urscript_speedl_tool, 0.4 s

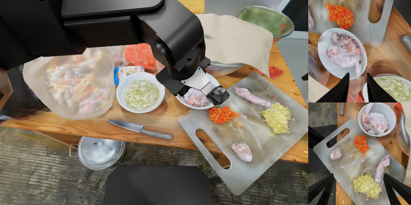R 344 238 162, -57 82 9, 16 0 99, 83. L 85 298 215, 29 95 13, -74 31 -60, 28. Base. Camera 429, 0 87 50, 100 0 0

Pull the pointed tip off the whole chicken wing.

speedl(in_tool([0.000, 0.000, 0.000, 0.00, 0.00, 0.00]), a=5) # right
rq_move(45) # right
speedl(in_tool([-0.018, -0.002, 0.036, 0.01, 0.00, 0.03]), a=5) # left
rq_move(182) # left
set_base([0.000, 0.000, 0.000])
